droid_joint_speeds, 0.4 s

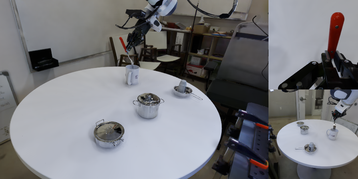R joints -22 55 4 -61 38 112 76, 777 -125 204, 21 58 -78, 93 -36 -2, 14. Camera 228 539 414, 53 -71 -46, -79 -61 5

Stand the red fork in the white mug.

[-0.02, 0.14, 0.00, 0.04, 0.02, 0.07, -0.09, 1.00]
